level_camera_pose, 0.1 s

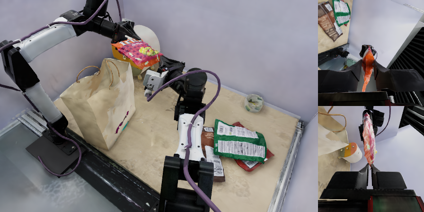R 7 415 599, -69 -18 70, 31 -95 7, 6. L -81 400 677, 94 26 -24, 31 -93 21, 35. Camera 819, 0 73 68, 100 0 0
R502604400431482570531405507006 L480600419594526476531407521035

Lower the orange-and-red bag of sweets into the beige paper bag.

R502603400431482570531405507000 L480600420594525478530407520000
